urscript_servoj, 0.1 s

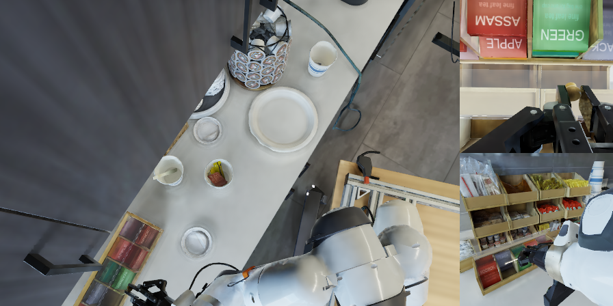R joints 16 20 17 -124 -116 132 139, 628 273 147, 90 -17 -41, 18 98 -1, 16. Camera 393 120 1389, 6 -22 -97, -96 -27 0
servoj([0.2843, 0.3425, 0.3024, -2.1597, -2.0282, 2.3101, 2.4297])
rq_move(207)

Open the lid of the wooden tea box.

servoj([0.2316, 0.2852, 0.2990, -2.1059, -1.8490, 2.4510, 2.2266])
rq_move(255)
